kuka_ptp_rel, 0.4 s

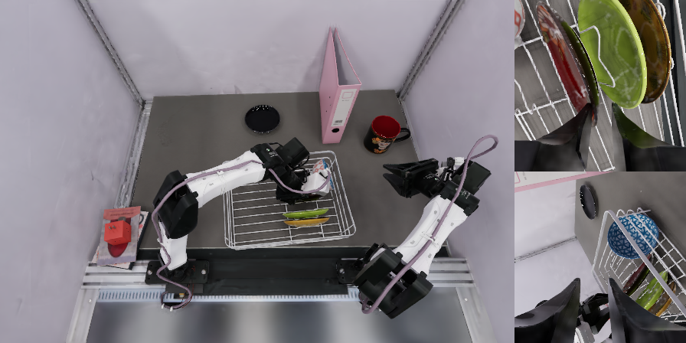R joints -46 55 51 -50 -53 42, 237 -340 246, 81 29 -51, -48 -18 -86, 30. L joints -56 109 93 -52 25 41, 198 -72 141, -17 -52 -83, -97 22 6, 22. Camera -154 16 964, 48 3 -88, 0 -100 -3

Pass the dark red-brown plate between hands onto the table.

R: GRIP(30.4)
L: PTP_REL {A1 0.02, A2 0.06, A3 -0.01, A4 -0.02, A5 -0.03, A6 0.03}
L: GRIP(21.9)
